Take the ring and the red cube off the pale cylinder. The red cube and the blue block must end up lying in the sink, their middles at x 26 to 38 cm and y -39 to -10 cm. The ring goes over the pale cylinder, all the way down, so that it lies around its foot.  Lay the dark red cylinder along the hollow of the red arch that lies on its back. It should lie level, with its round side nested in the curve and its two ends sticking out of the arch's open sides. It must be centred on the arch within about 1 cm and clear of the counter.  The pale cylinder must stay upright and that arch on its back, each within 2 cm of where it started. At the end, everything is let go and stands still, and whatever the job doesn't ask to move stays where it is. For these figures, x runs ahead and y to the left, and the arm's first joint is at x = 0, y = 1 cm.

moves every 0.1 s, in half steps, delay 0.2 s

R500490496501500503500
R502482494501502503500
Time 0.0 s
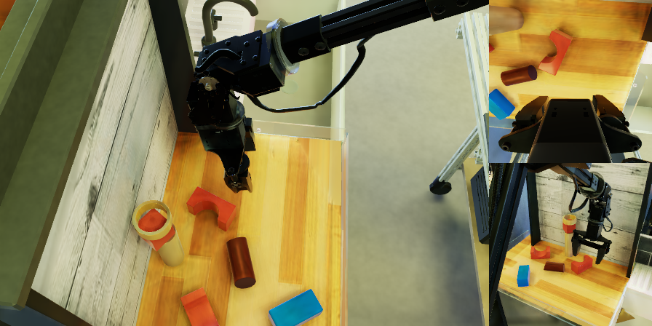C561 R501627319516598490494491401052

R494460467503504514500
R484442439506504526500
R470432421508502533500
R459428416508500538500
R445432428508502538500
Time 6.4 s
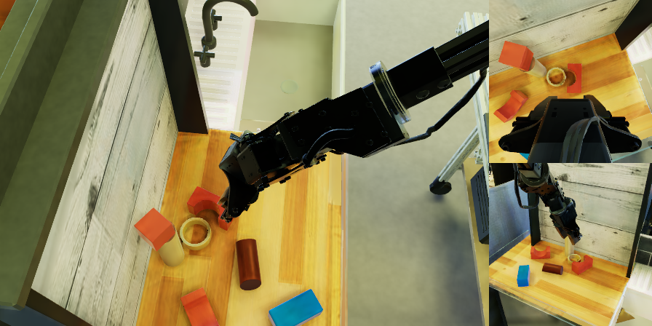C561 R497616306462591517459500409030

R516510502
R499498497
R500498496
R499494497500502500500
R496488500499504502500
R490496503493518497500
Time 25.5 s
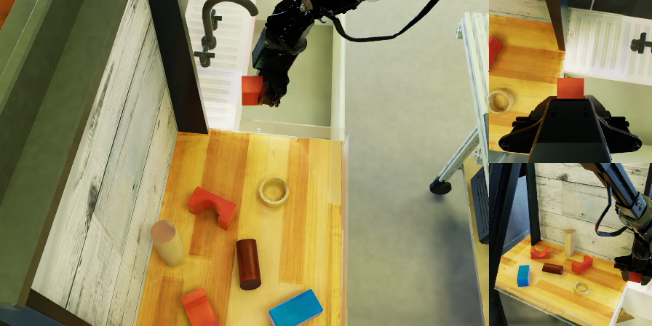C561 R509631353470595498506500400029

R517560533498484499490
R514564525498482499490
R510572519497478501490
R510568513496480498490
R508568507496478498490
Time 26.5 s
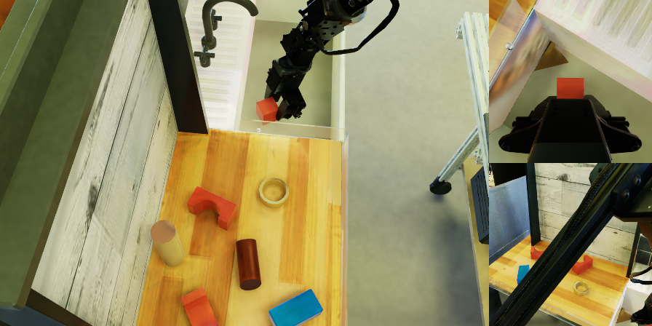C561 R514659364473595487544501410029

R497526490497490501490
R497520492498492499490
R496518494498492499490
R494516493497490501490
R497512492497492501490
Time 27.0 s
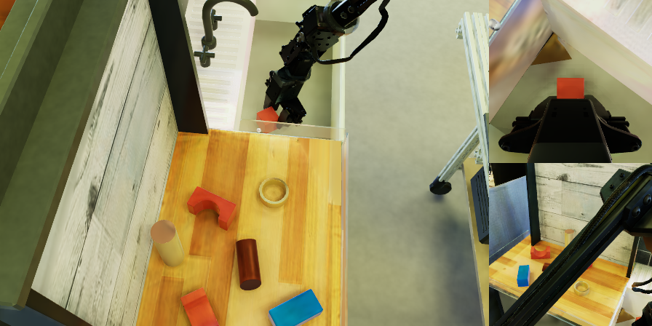C561 R514665364474595486551501414029

R497512492
R494510493497496501490
R494506493
R495504491
R495500491
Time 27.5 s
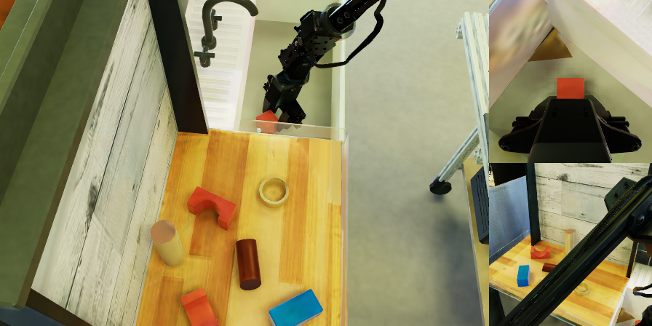C561 R514667364474595485553501415029

R495498491
R494500493498498499514
R494500493498498499512
R494500493498498499508
R497500492
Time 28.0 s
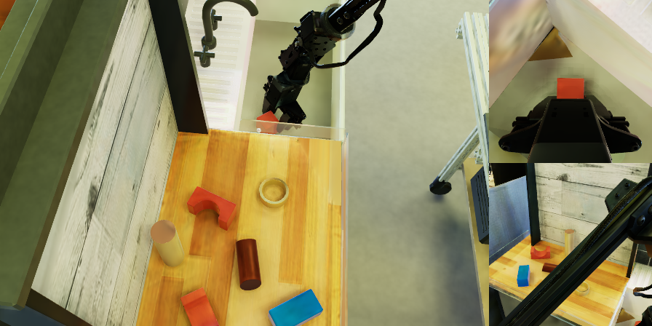C561 R514667364474595485553501415039

R498500495
hold
hold
hold
hold
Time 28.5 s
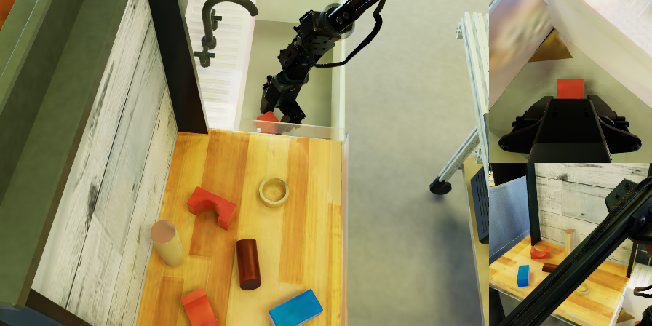C561 R514667364474595484553500415040

hold
R499450502502500501500
R499402502
R491370505
R487362510505500509500
R488380497506498507500
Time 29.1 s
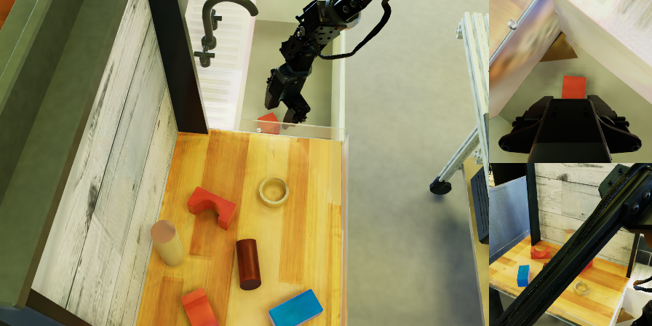C561 R515655363476596482553497415040

R491396485506496502500
R493426460504498500500
R493448437504498500500
R493470422505496498506
R493482417507496499506
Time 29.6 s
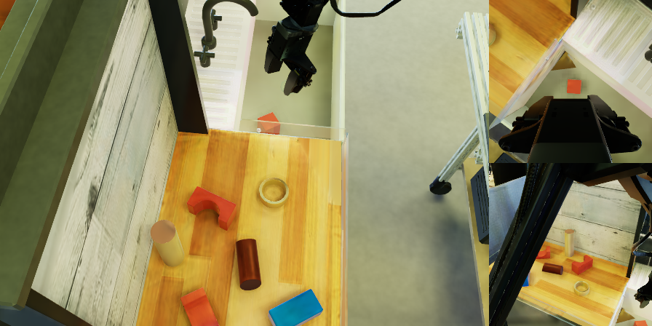C561 R515635358477596483551497414040

R495488418507496499500
R495490416505494498500
R493490417505494498500
R495492418505494498500
R495492416504494500500
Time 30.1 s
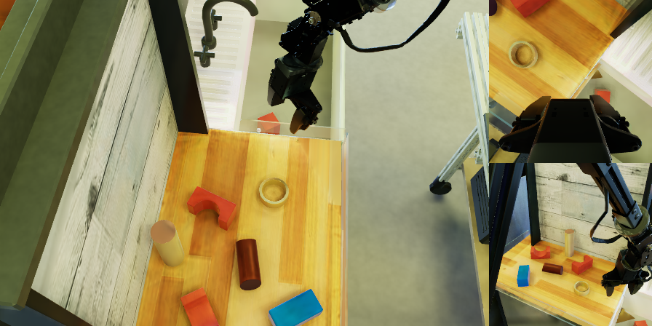C561 R515634340482598487549497413045

R497494412505494498500
R495494416505494498500
R496494414504494500500
R500494411504494500500
R501494414503494499500
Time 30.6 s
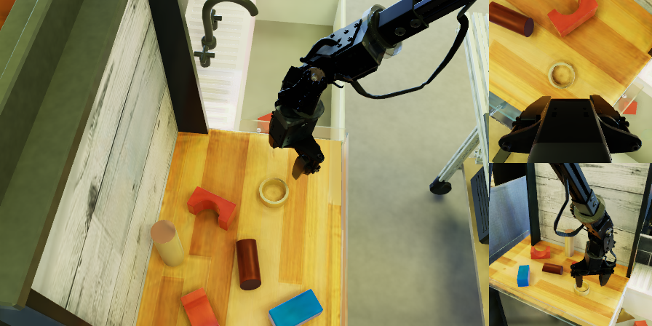C561 R515634323487599490547498412045

R499496413503492497500
R501498414504494495500
R501500414503494497500
R503500413504492495500
R504500411504494495500
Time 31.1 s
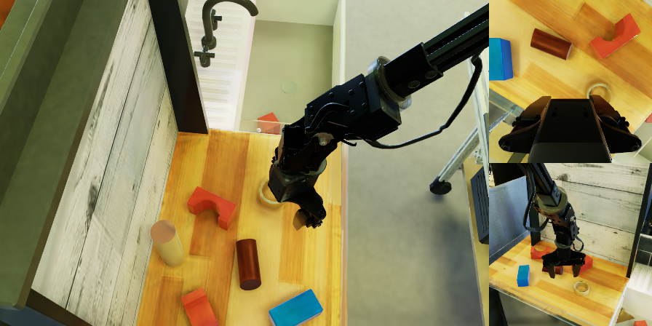C561 R515632303489599494546499411045

R504504411503494493500
R507508419503494493500
R508510432505494493500
R509508445505494493500
R506506455502496494500
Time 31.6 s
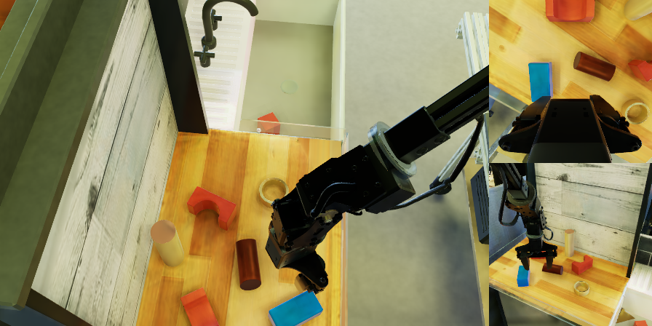C561 R515633287494600496545499411045

R504504469
R505510478
R505514483503498497500
R502514484
R503512482502498496500
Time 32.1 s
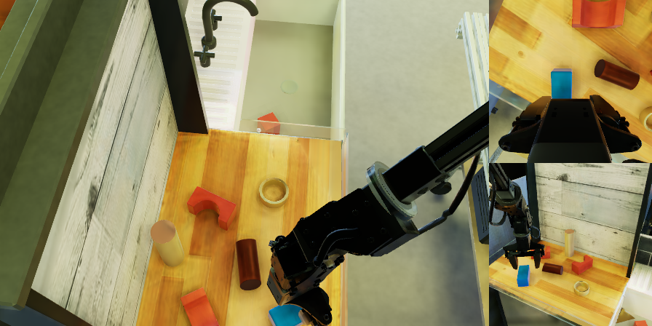C561 R515635281497600498546499411045

R505506489
R503508493
R502512494501500498500
R502514494
R500510494
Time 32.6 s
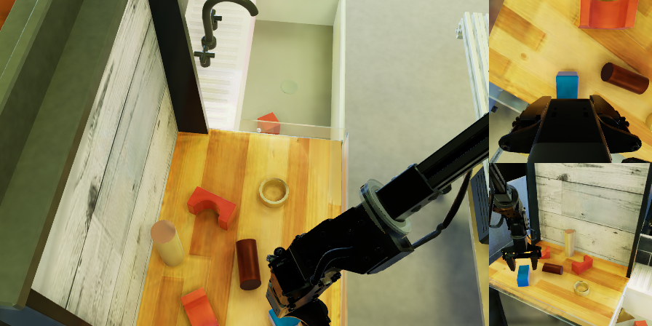C561 R516638279499600499546499411045

R500504494
R500500496
R500498496
R500500496
R500500496
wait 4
R503512499
R502520501
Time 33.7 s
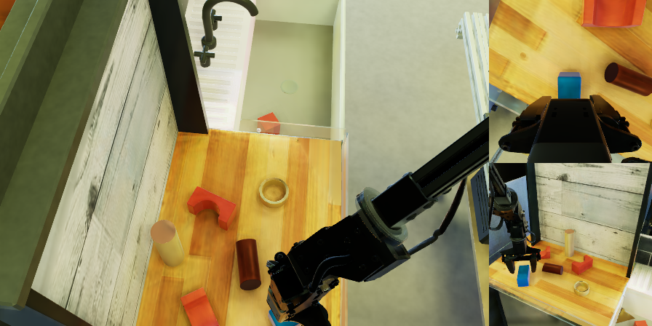C561 R516638279500600499546499411045

R501522498
R501522498
R500520500
R500518500
R501516498
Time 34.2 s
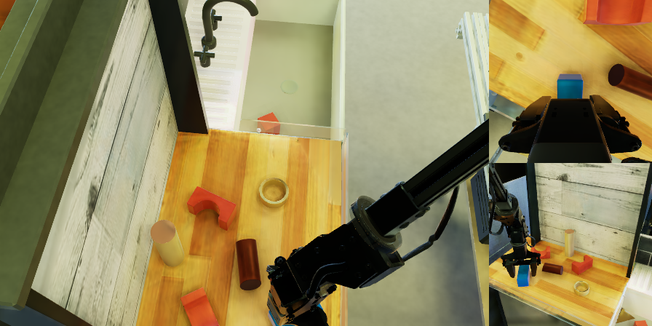C561 R516643279501600500546499411045

R501514498
R500508500500502500474
R498504499500502500474
R498502499499500502485
R498500499499500502491
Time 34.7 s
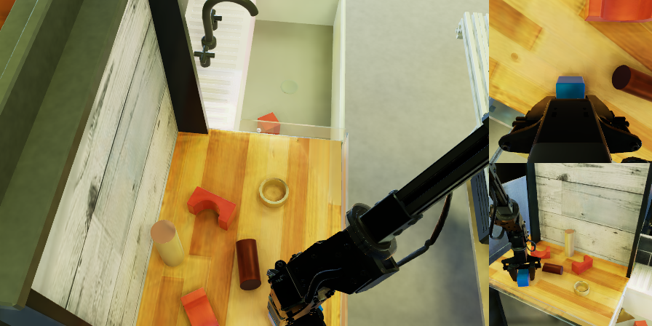C561 R517645279501600500546500411029

R499500497500500500491
R500500500500500500491
R500500500
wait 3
R497472507499502502490
R497444514499504502490
R497432529
R496428542
R498444562
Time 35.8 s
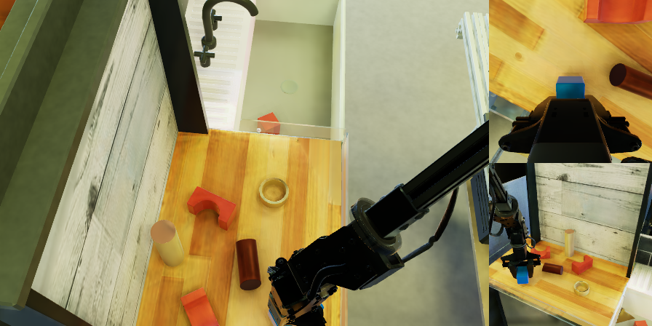C561 R517638280500600499545499411029

R499456577
R500464580
R501470582
R499474586
R502478585
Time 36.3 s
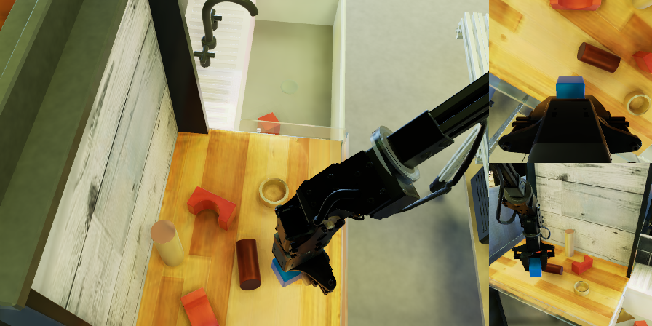C561 R517630295499600499546500411029

R503484588
R506486591
R506486587
R507488589
R507492589
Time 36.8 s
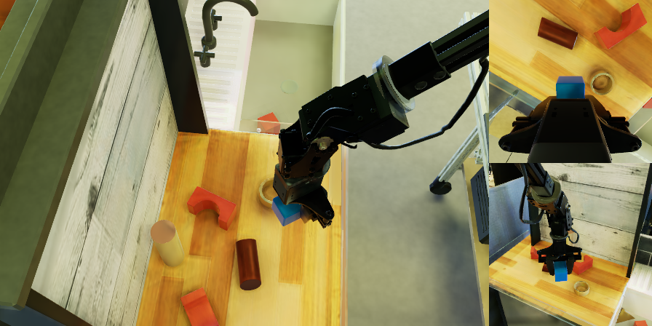C561 R518628311499600499546500411029

R507492587
R509498588
R510502591499504497490
R509502588
R509506588499508497490
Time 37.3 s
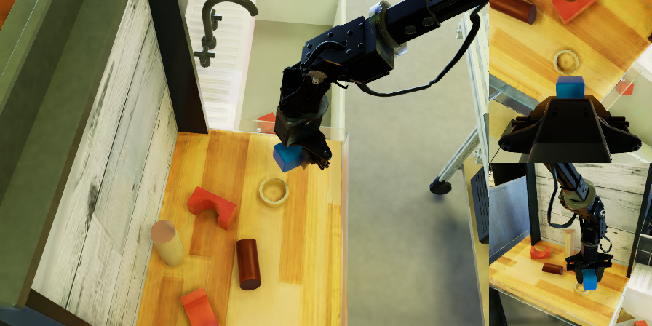C561 R519628329498600500547501412029

R512514587499506497490
R513514583
R514520581
R512528583
R515532580
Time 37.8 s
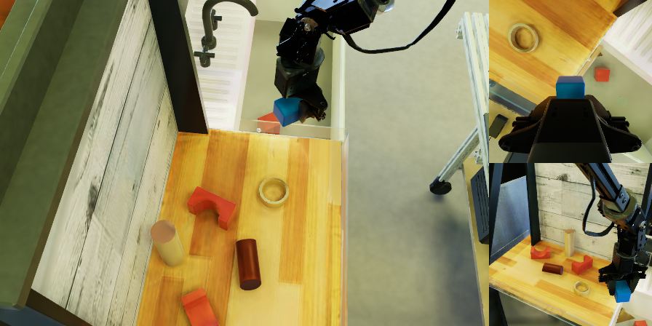C561 R519630347499600500547501412029

R515540573
R515546569
R515548564
R513556557
R514566551
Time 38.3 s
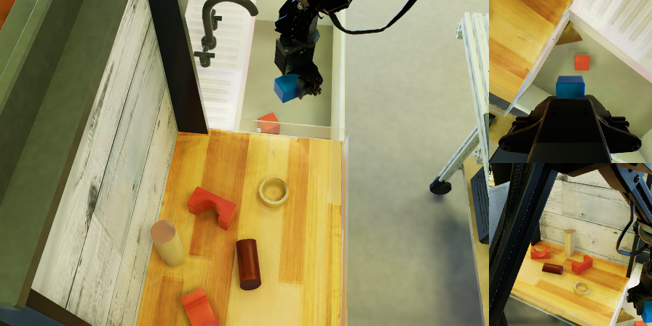C561 R521639362500600500546500411029

R512550533
R514554525
R507558525
R508558518
R510552513
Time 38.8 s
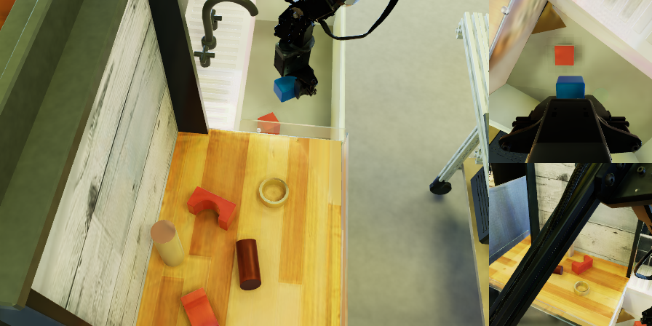C561 R521652370500600501546500411029

R508544507
R507536505
R505530504
R504524506
R504520506
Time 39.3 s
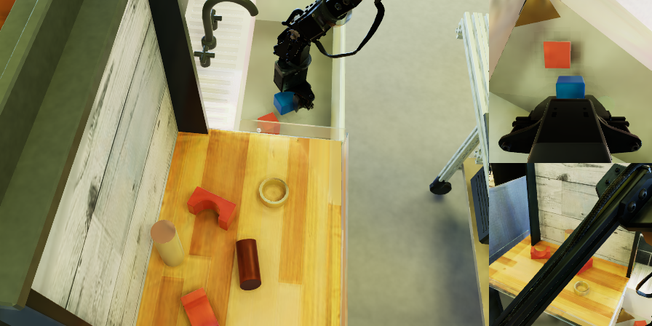C561 R522662371501600500545499411029

R504516506
R504516506
R504512506
R503510503
R502508505
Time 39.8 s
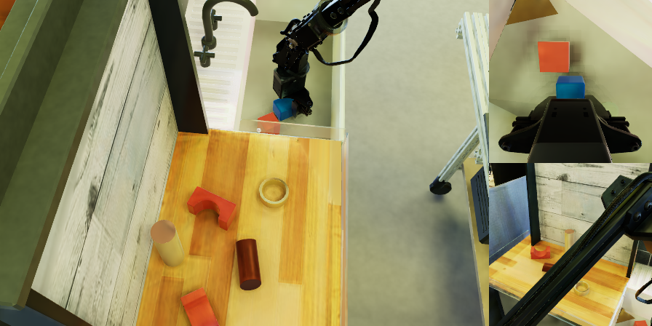C561 R522667371501600500545499411029

R502506505
R502502505
R502500505
R502498505
R502498505499500502514
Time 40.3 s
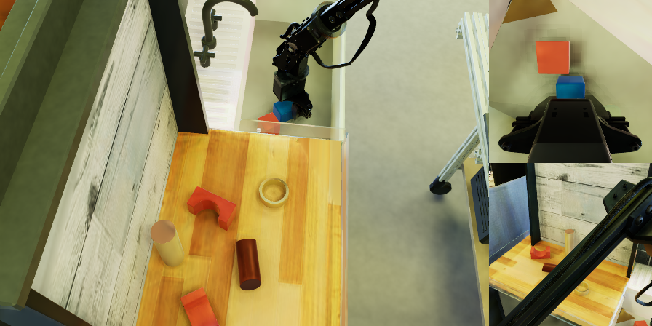C561 R522668371501600500545499411029

R500498504499500502512
R501500503500502500508
hold
hold
hold
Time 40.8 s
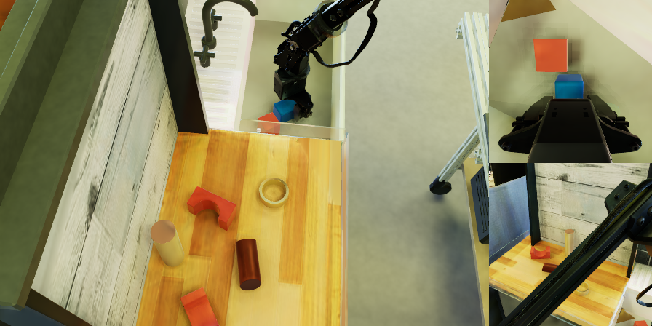C561 R522667372501600499546499411040

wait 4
R495452496500488500500
R489404489502476501500
R484378481503470503500
R481374477502466505500
R480388455503462503500
R474398437503462503500
R470426425502464501506
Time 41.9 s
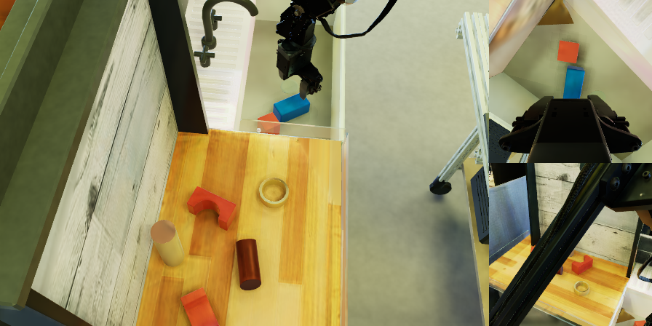C561 R521645369500600499562500421040

R472450421502468501506
R477466419502470501500
R478480417502470501500
R476488417500470500500
R478494417501472498500
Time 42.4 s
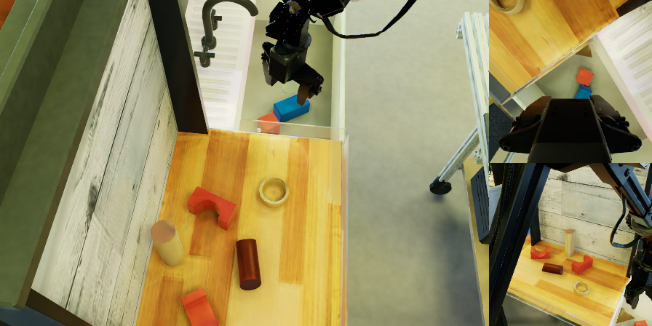C561 R516634353499600500578501437045

R478498417501472498500
R477500413501470498500
R481502414501472498500
R481502414501472498500
R480502416501470498500
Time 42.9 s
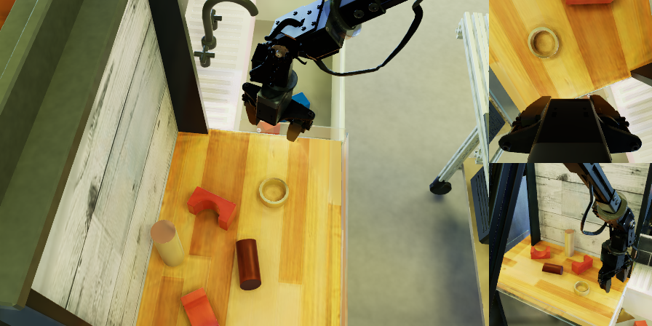C561 R510634335499600499589501455045

R481500421501474498500
R483502420501472498500
R484506418501468498500
R488506430501472498500
R492510436502470496500
